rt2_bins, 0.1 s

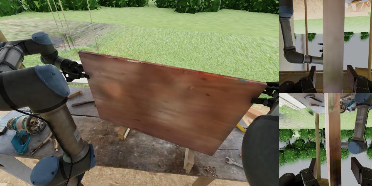R 299 -452 548, 16 97 -21, -99 16 -1, 58. L 417 244 463, -16 -98 -11, 99 -16 -1, 53. Camera -113 -142 844, 74 16 -65, 22 -98 0

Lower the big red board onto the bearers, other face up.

0 127 128 128 128 128 128 85 128 128 132 126 128 129 104
